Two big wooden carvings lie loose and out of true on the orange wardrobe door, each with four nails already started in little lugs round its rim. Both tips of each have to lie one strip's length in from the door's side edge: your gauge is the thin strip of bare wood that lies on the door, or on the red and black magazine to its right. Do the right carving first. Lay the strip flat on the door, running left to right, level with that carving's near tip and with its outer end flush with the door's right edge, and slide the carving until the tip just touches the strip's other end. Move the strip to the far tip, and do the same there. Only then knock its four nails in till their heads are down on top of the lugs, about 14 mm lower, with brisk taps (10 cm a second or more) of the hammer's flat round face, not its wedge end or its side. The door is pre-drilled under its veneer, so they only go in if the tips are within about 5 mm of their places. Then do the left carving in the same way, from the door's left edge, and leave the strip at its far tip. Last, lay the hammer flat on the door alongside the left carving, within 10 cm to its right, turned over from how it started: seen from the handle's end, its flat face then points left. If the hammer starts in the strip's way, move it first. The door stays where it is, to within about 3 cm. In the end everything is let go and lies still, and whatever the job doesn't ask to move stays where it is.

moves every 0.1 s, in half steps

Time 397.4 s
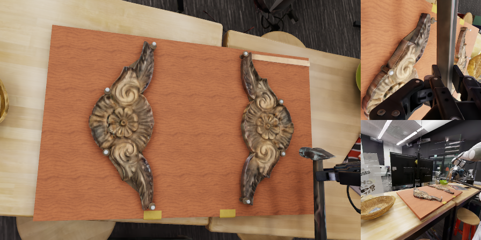C575 R614637240425566492436425482022e580571170

R499490514505504506490
R498498517503504507490
R500498516503504507490
R500498513502504506490
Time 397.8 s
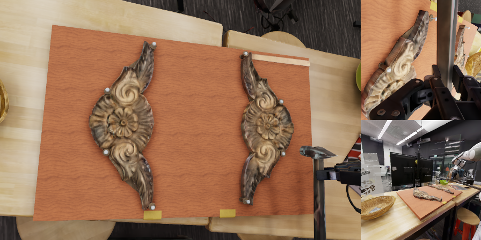C575 R614637241424564494437424481022e580571170

R502498509
R502496506
R503496503
R503496503
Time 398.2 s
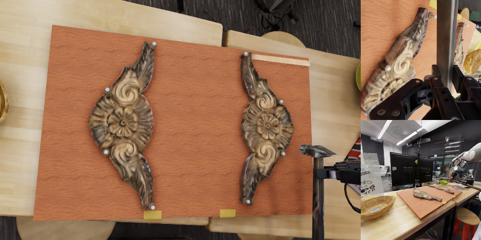C575 R614637241423563495439423481022e581571170

R503496503
hold
hold
hold
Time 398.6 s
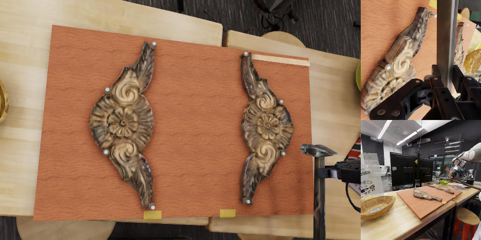C575 R614636242423563495438424482022e581571170

hold
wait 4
R480502475500494500490
R461502452499486498490
R448504439499484498490
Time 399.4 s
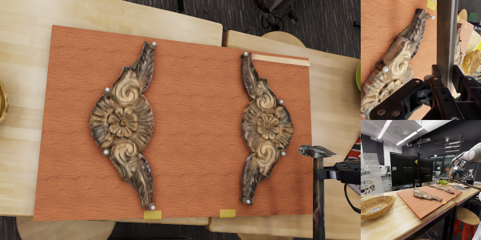C575 R612636240422562493440422481022e581571170

R436506421499478496490
R427508407501476494490
R427508407501476494490
R424510402502476493490
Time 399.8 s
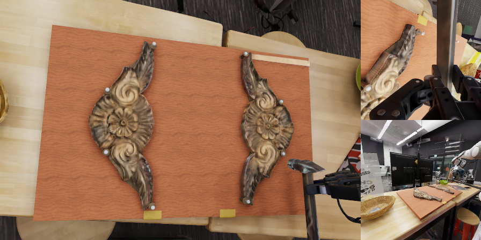C575 R606636233423562486441422478022e576568166

R425512404502476493490
R429514409502476493490
R445514426503482495490
R453516435503484495490
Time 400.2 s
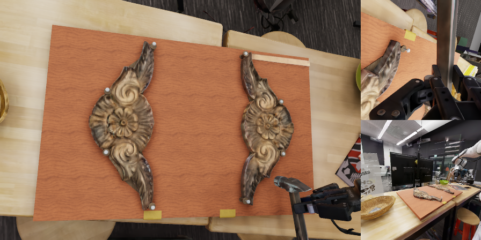C575 R596636222424561479444421473022e569564159

R461518442505484493490
R465520444504484492490
R467518450504484492490
R471518454504486492490
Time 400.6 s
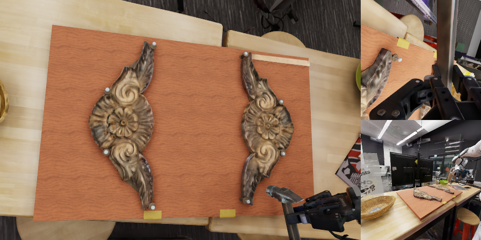C575 R592636218425561475446421471022e566563155

R476518458504488492490
R479518461504488492490
R483518463505488491490
R483518463505488491490
